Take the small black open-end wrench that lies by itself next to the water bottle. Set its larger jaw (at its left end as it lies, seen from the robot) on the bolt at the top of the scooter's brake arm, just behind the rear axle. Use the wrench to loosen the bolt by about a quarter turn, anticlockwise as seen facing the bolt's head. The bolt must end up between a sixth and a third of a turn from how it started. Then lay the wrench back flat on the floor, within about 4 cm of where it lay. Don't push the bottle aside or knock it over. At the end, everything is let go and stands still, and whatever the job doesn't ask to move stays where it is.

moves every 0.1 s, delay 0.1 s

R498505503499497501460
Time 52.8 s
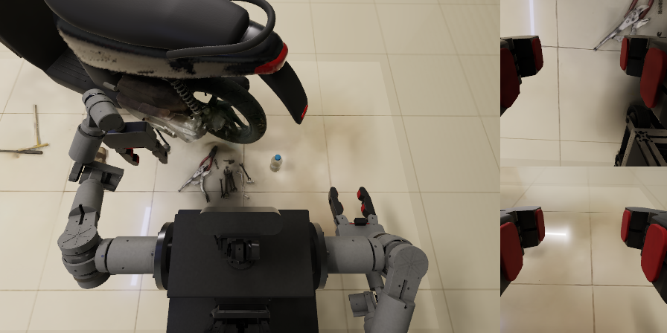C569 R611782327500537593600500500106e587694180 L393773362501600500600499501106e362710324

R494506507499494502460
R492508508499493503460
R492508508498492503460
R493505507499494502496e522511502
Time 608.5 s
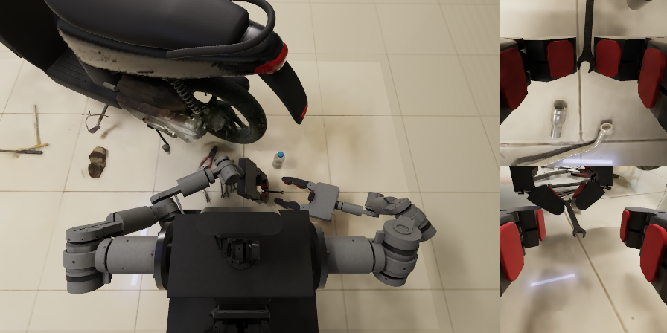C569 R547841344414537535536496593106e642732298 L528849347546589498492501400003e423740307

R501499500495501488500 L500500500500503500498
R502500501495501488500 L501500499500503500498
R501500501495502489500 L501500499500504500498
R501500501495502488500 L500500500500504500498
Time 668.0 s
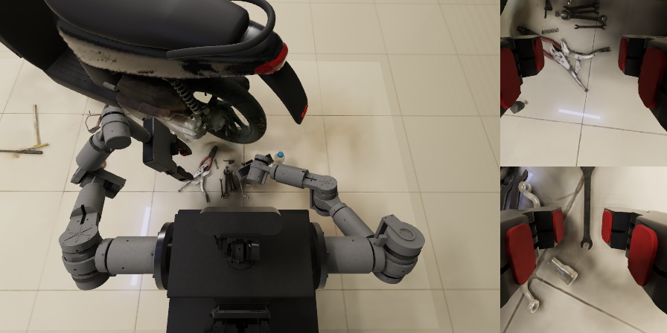C569 R503854374488597521588500548051e571725315 L434776356528596503509500400106e363714323

R500500499500500500514
hold
hold
R500500501500500500514
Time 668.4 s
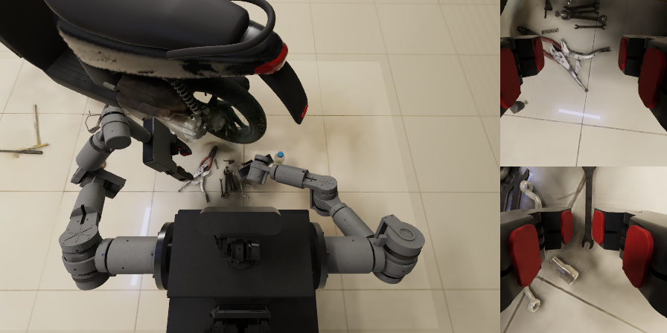C569 R503854373488597521588500548049e571725315 L434776356528596503509500400106e363714323

hold
R500500500500500500505
R500500500500500500509
hold
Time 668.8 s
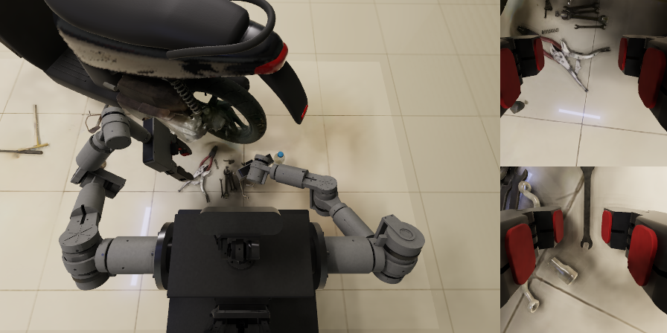C569 R503854374489597521588500547054e571725315 L434776356528596503509500400106e363714323

R500500500500500500508
R500500500500500500506
hold
R500500500500500500513
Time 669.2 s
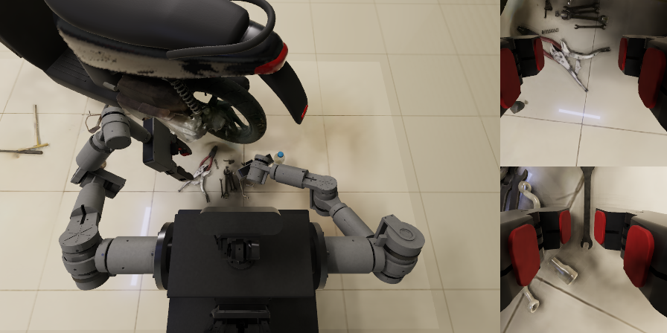C569 R503854374489597521588500548051e571725315 L434776356528596503509500400106e363714323

hold
hold
R500500500500500500514
hold
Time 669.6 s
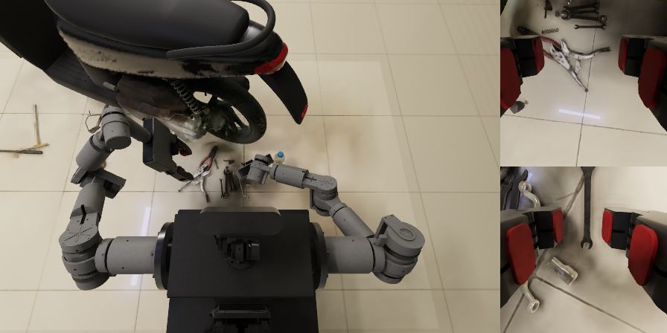C569 R503854374488597521588500548057e571725315 L434776356528596503509500400106e363714323

R500500500500500500506
R500500500500500500512
hold
R500500500500500500513
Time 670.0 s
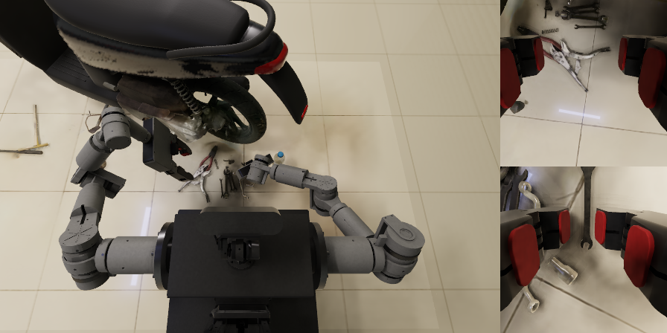C569 R503854374488597521588500548051e571725315 L434776356528596503509500400106e363714323

hold
hold
R500500500500500500514
hold
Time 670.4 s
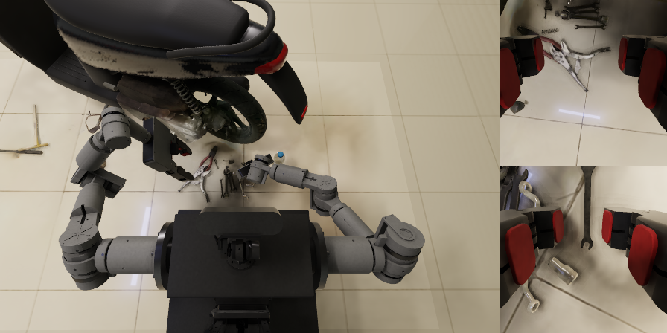C569 R503854374488597521588500548058e571725315 L434776356528596503509500400106e363714323

R500500500500500500506
R500500500500500500512
hold
R500500500500500500513
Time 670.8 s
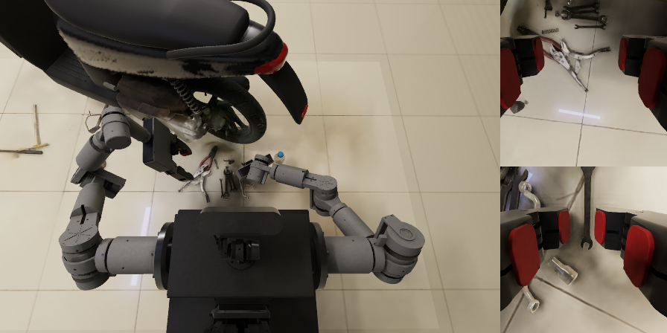C569 R503854374488597521588500548051e571725315 L434776356528596503509500400106e363714323

R500499500
R500497500
R501487498500500500513
R502477497
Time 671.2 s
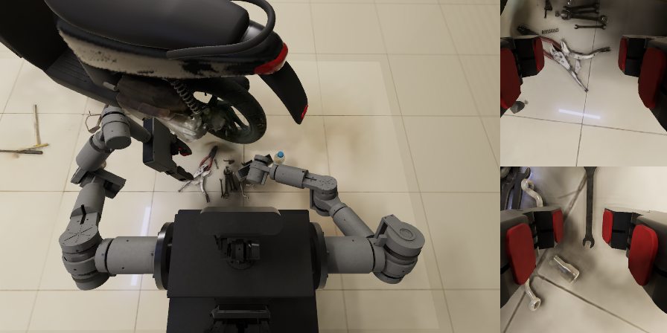C569 R502853372488597521588500548059e572725316 L434776356528596503509500400106e363714323

R507462494
R510450489500500499516
R509468495
R504491500500500500507
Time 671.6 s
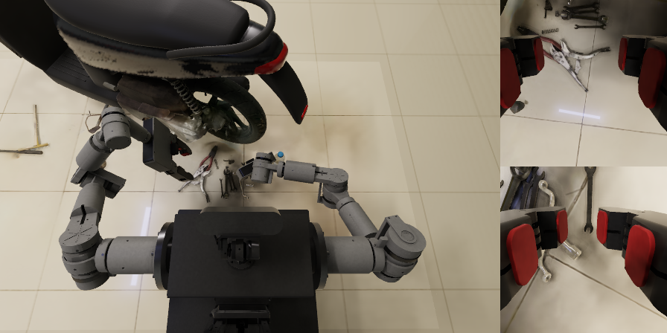C569 R504837370489597521587500549052e580721321 L434776356528596503509500400106e363714323

R500500501500500500506
hold
R501500501500500500514
hold
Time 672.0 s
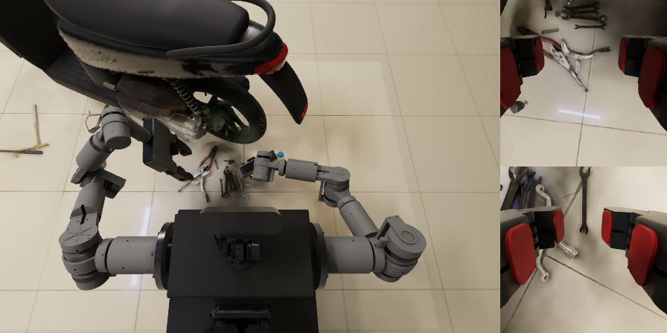C569 R506836370489597521588500548059e581721322 L434776356528596503509500400106e363714323

hold
R500500500500500500514
hold
R500500500500500500505
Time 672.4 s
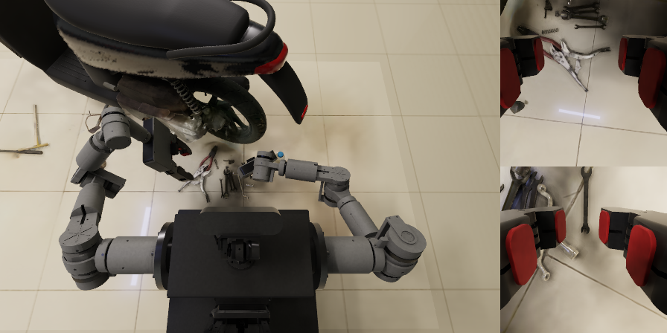C569 R505836370489597521588500548050e581721322 L434776356528596503509500400106e363714323

R500500500500500500514
hold
R500500500500500500508
R500500500500500500506
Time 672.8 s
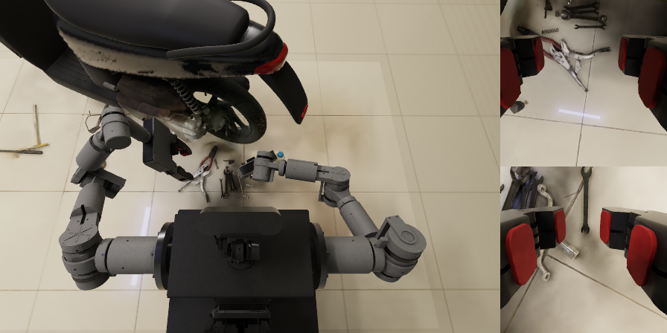C569 R505836370489597521588500548058e581721322 L434776356528596503509500400106e363714323

hold
R500500500500500500514
hold
hold
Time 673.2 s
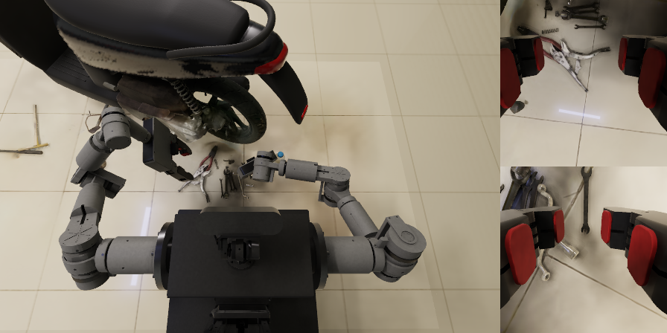C569 R505836370489597521588500548048e581721322 L434776356528596503509500400106e363714323

R500500500500500500514
hold
R500500500500500500506
R500500500500500500513
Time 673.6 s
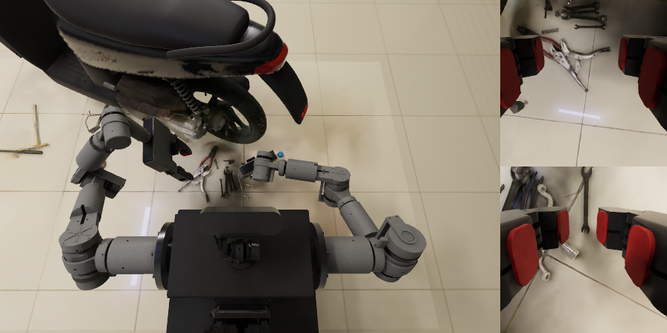C569 R505836370489597521588500548054e581721322 L434776356528596503509500400106e363714323

hold
R500500499500500500510
hold
hold
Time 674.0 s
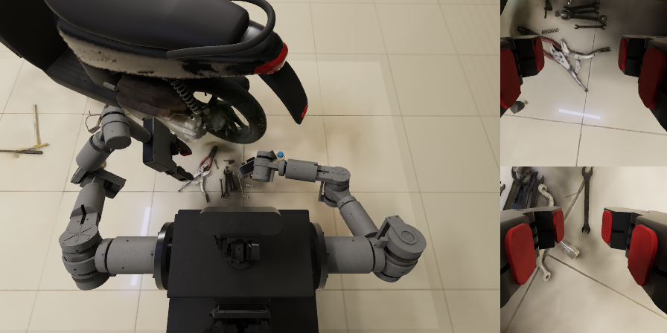C569 R505836370489597521588500548049e581721322 L434776356528596503509500400106e363714323

R500500500500500500515
hold
hold
R500500500500500500517
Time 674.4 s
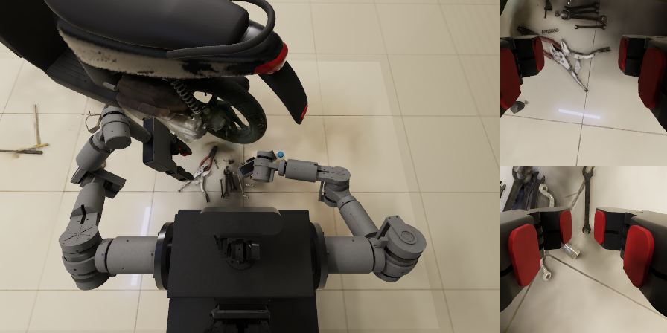C569 R505836370489597521588500548050e581721322 L434776356528596503509500400106e363714323

hold
R500500500500500500508
R500500500500500500509
hold
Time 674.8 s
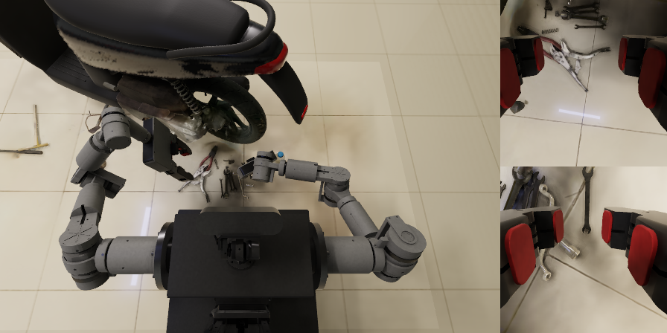C569 R505836370489597521588500548052e581721322 L434776356528596503509500400106e363714323

R500500500500500500513
hold
hold
R500500500500500500513
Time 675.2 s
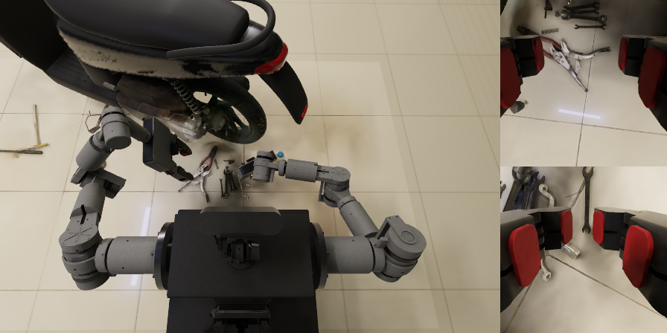C569 R505836370489597521588500548049e581721322 L434776356528596503509500400106e363714323

hold
R500500500500500500505
R500500500500500500514
hold
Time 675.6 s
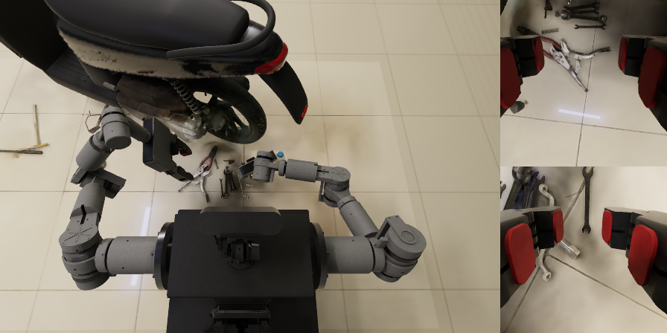C569 R505836370489597521588500548054e581721322 L434776356528596503509500400106e363714323

R500500500500500500509
R500500500500500500506
hold
R500500500500500500514
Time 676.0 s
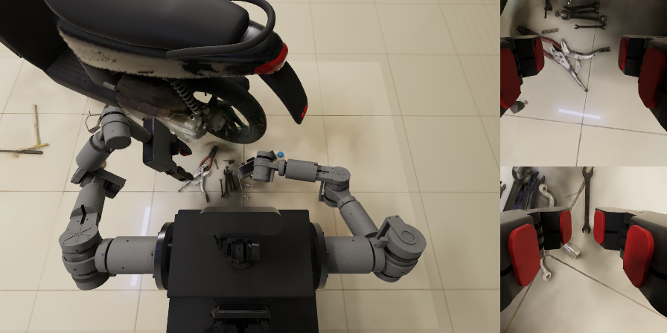C569 R505836370489597521588500548050e581721322 L434776356528596503509500400106e363714323

hold
hold
R500500500500500500516
hold
